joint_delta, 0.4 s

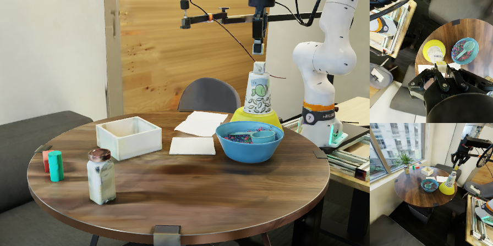R joints -8 -21 13 -117 3 98 61, 453 56 257, 1 0 -100, 85 53 1, 30. Camera 1388 808 431, -62 -71 -32, -75 66 0

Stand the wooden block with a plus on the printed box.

R502502501507499483523470
